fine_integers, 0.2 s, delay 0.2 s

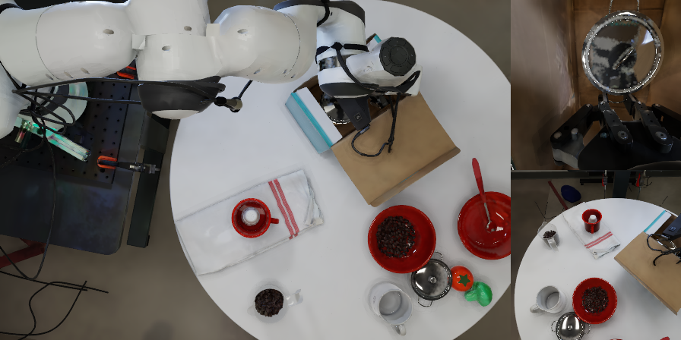R 669 164 57, 0 0 -100, -71 71 0, 32. Camera 467 -125 1403, -1 4 -100, 98 18 0
66926,16384,5746,11998,-28998,-35,3197

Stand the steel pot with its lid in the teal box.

66704,16308,5663,12035,-28964,56,3
